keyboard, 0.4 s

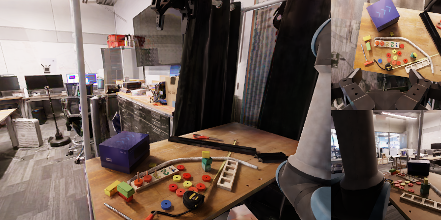R 24 -109 530, -15 97 18, 79 1 61, 85. Camera 471, -1 24 97, 100 3 0

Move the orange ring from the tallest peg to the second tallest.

> a43 f118 w95 k8 e14 l5
